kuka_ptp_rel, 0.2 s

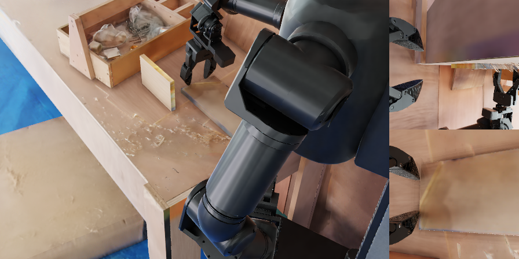R joints -36 -16 2 -55 113 -70 53, 502 -314 15, 16 -6 -99, 40 92 1, 60. L joints -19 21 -109 -62 124 -17 -54, 136 -120 10, 31 -95 -1, 0 -1 100, 55. Camera -168 754 1037, 38 -60 -70, -84 -54 0

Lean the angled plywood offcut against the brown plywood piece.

R: PTP_REL {A1 2.81, A2 0.29, A3 -1.34, A4 -3.91, A5 -2.27, A6 -0.70, A7 3.16}
R: GRIP(60.4)
L: GRIP(55.7)
